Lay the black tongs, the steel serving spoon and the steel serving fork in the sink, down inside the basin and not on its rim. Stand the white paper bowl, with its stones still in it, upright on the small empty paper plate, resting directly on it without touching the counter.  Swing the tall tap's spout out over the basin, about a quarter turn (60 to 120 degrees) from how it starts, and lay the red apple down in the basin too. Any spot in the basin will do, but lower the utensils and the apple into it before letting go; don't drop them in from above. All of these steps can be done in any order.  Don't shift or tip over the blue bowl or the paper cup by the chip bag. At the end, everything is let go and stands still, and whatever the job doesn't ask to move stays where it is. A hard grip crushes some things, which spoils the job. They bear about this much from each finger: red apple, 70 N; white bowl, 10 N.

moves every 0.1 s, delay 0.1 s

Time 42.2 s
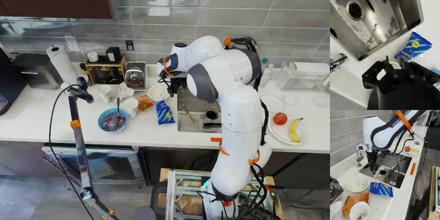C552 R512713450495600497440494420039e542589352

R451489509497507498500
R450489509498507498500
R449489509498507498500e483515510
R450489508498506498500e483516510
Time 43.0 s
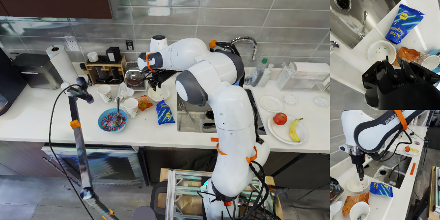C552 R485706456495600498429495430039e533595355

R447492504499507497500
R447492503498507497500
R447493502498508497500
R446494501499509497500
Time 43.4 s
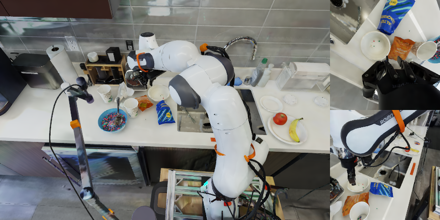C552 R471703458496600499423496436039e527600357

R447495500499509497500
R446496497499510497500
R445497494499511497500
R446498493499512497500
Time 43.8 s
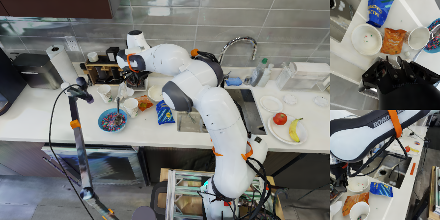C552 R457701458497600500417497445039e522607359

R446501487499514497500
R447504483499516497500
R450506480499516497500
R453510475499517497500
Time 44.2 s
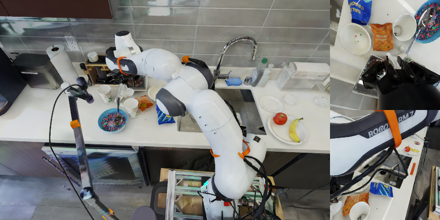C552 R443701456498600501409498459039e516613359

R458513471499517498500
R463514470499516498500
R469516473498513498500
R474515478498510499500
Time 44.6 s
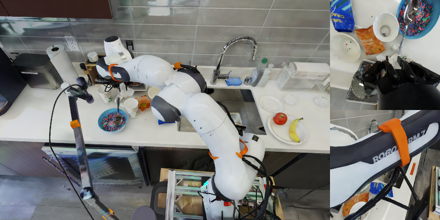C552 R433706449499600501403500475039e511618358

R478514483498507499500
R481513485498505500500
R482510486498504500500
R483508486498503500500
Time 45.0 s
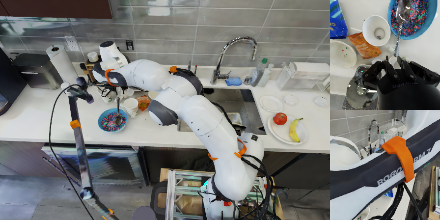C552 R430710447500600501402501481039e509621357

R482507486498503500500
R483507486498502501500
R483507485498502501500
R484506485
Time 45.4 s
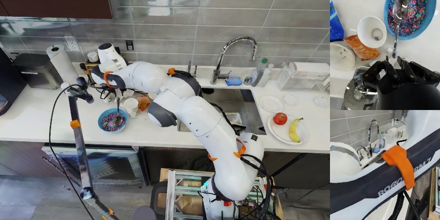C552 R428712446501600501401501484039e508623357

R485504487
R487502489
R488501490
R489501491
